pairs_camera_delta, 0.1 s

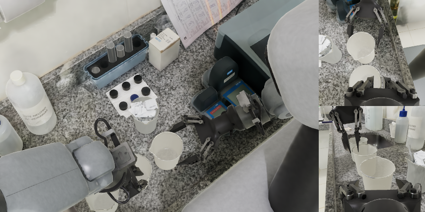R 36 112 1031, -86 46 25, -31 -83 46, 89. L -39 175 952, 33 21 92, 47 81 -36, 23. Camera 1016, 0 -49 -87

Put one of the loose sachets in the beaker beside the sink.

R: position x=+14 y=-6 z=-2 rotation rx=-0.1 ry=+0.5 rz=+0.1 grip=+1 | L: position x=+1 y=-7 z=-13 rotation rx=+0.0 ry=+0.0 rz=+0.1 grip=+1
